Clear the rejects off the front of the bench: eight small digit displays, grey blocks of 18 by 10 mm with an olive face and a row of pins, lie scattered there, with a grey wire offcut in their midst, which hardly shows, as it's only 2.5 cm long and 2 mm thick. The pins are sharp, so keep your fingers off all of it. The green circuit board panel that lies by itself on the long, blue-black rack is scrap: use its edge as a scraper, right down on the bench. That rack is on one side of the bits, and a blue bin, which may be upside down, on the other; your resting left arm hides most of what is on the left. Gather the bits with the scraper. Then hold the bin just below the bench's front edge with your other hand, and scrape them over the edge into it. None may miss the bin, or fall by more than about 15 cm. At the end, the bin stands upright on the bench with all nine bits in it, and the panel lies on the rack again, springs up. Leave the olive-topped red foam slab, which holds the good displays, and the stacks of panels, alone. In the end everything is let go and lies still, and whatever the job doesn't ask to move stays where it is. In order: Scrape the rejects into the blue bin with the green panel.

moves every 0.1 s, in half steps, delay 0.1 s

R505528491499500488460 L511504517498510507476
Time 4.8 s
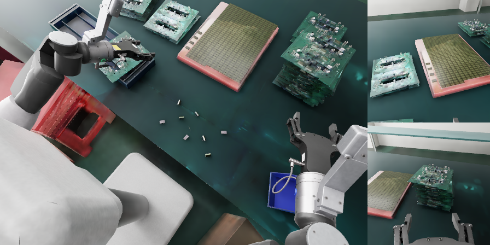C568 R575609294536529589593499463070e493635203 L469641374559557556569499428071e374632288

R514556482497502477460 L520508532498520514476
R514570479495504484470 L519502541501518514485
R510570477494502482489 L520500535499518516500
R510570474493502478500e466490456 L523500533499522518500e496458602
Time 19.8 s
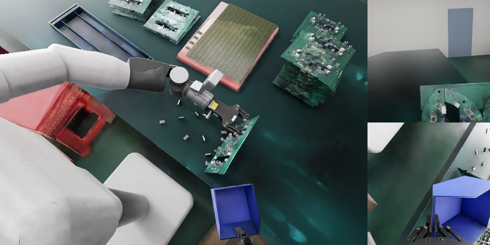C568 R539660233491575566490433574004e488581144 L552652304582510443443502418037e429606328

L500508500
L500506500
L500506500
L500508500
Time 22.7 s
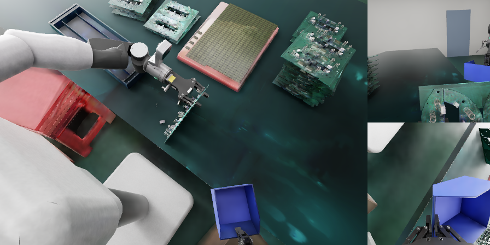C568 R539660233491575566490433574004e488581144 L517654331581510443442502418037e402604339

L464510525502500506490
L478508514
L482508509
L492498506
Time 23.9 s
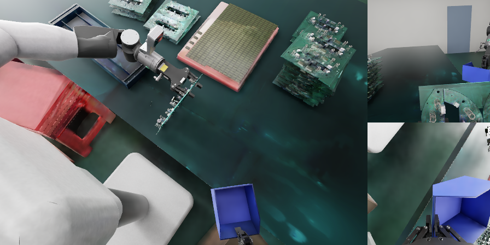C568 R539660233491575566490433574004e488581144 L512647335581514443443502418037e393600342

hold
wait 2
L502524499502500503490
L503550498505500506490
L500544497
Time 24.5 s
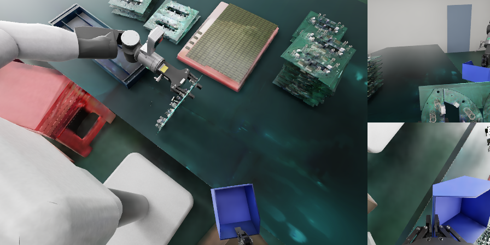C568 R539660233491575566490433574004e488581144 L512649334581515443443502418037e394600342

L498526501
L496516505
L497516502
L484510512
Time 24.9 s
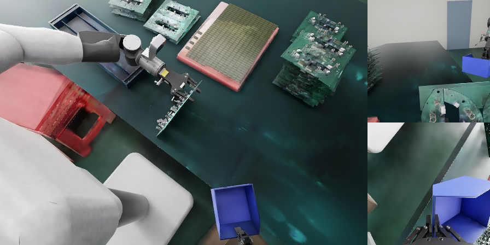C568 R539660233491575566490433574004e488581144 L512654334581517444442502418037e396602341

L470506523
L460506533
L459506535
L460506533
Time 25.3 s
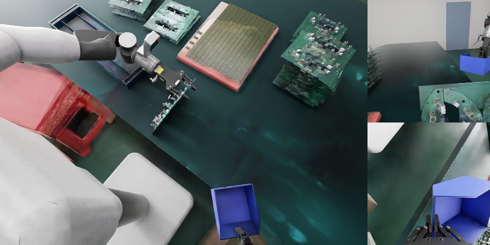C568 R539660233491575566490433574004e488581144 L507655338581516443442502419037e394602341

L462506532
L470506526
L478506520
L491498507
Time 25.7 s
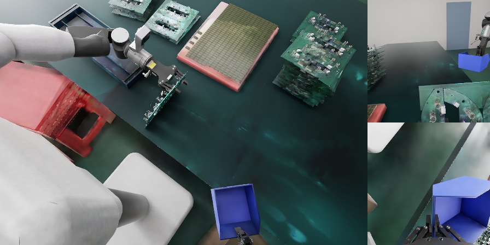C568 R539660233491575566490433574004e488581144 L500655343581516443442502418037e391601341

L503488500
L509462493
L514442492
L508460497
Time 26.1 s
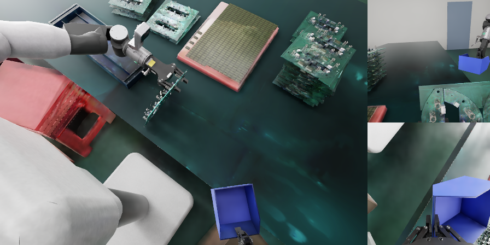C568 R539660233491575566490433574004e488581144 L501650342581517444443501418037e389599342

L502484499
hold
hold
hold
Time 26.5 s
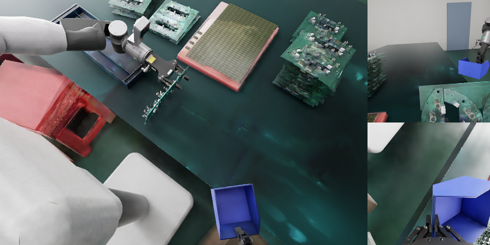C568 R539660233491575566490433574004e488582144 L502647342581517443442502418037e386597343

hold
R489502521504488495497 L495498519499484498490
R477506546507478492497 L491494535499468498490
R466504564511474494497 L483494536499464498490
R466504567509474493497e549504508 L483492531499466498490
R459504565511476494497e552492505 L482492529499466498490
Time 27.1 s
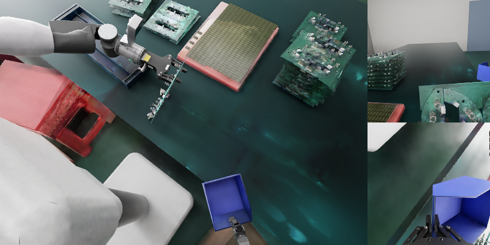C568 R535661241485573567477431569004e492585146 L500645349591516463462502408037e378595342

R448506560509474495497 L482492526499468498490
R462506539506482498497 L487496515500480500490
R460500536507486499497 L487496515500480500490
R448504538508484501497e528496506 L486494524500472500490
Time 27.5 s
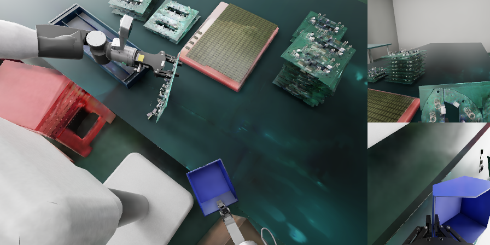C568 R528663250478570568466429562004e499585147 L498644354597515480479502402037e370593340

R452502532507486502497e529492505 L485498514498478501490
R448508518502486503497 L487498513497478500490
R434512513501484504497 L484496522499472498490
R446506512502486506497 L487498513500480500490
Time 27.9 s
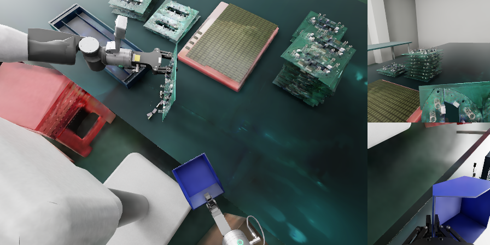C568 R517665256470567568461427556004e504585148 L495644360599515501501502400037e364592338

R448508508501484504497 L486498511500480500490e481506485
R437516501498480501497 L483498521500472500490e481508485
R447512500500484503497 L484500512499478498490
R447514503497484502497e533500513 L486502508499478498490
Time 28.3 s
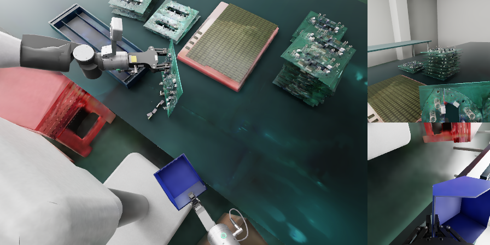C568 R505667256461567563457426551004e508585149 L492643364597515519518502402037e361592336

R440522504493480501497 L483500518500472500490
R450516504496482501497 L486500508500480500490
R453514514497482500497 L486500508499480498490
R444522519493480498497 L482502516499472498490
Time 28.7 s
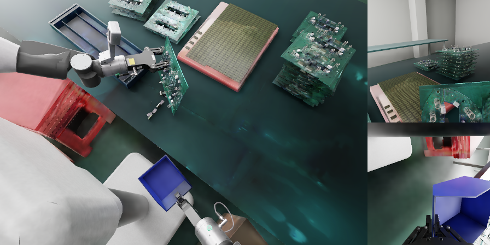C568 R495672256453569555451428549004e514586152 L488644368592515535535502406037e359593334

R452514517496484498497 L489502509500480500490
R456512529498488497497 L490504503500480500490
R450520536494488495497 L483504513499470498490
R454508536497490500497 L490504503499480498490
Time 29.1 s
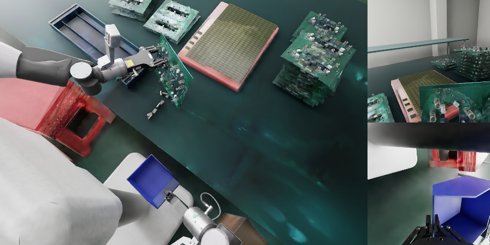C568 R486677259451574546444433548004e518593158 L484644372584515552553503415037e360596333

R460504546499492498497 L491504502499480498490
R456514552495492494497 L484506512500472500490
R461506548 L492506503499480498490
R464504551500496497497e496550544 L492506503499480498490
